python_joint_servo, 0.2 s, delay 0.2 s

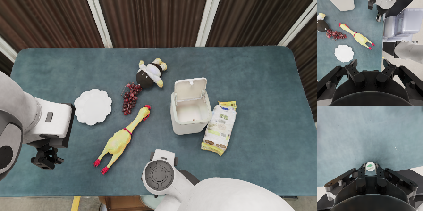R joints 31 8 9 -166 -12 174 18, 243 -17 20, 0 0 -100, -19 -98 0, 28. L joints -1 -40 1 -154 -1 112 44, 320 245 300, -5 -2 -100, -100 -1 5, 85. Camera 205 -21 843, 40 2 -92, 3 -100 -1
right.servo_j([0.547, 0.145, 0.160, -2.890, -0.216, 3.030, 0.322])
right.gripper.move(0.028)
left.servo_j([-0.018, -0.697, 0.015, -2.693, -0.014, 1.948, 0.774])
left.gripper.move(0.085)

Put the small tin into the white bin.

right.servo_j([0.451, -0.092, 0.337, -2.920, 0.094, 2.829, 0.100])
right.gripper.move(0.000)
